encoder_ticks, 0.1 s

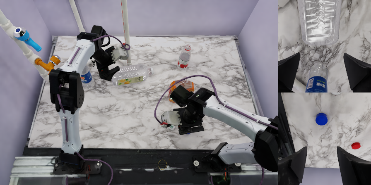R joints 42 74 52 -67 1 -56, 155 -204 95, 1 0 -100, 99 14 1, 60. L joints -11 124 112 -68 24 63, 431 182 112, 8 -42 -90, -98 -22 1, 88. Camera -168 40 957, 49 -1 -87, -1 -100 0
2531,2895,2641,1289,2057,1410,60,1925,3454,3322,1279,2320,2766,88

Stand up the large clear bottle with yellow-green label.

2531,2895,2641,1289,2057,1410,60,1924,3449,3319,1291,2322,2762,89
